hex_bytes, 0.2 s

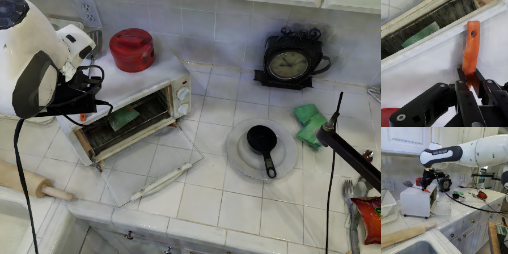R -281 572 480, -3 95 32, -100 0 -9, 15. Camera 792, -1 83 56, 100 2 0

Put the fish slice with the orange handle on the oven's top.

8067FF8077FC8098057B5
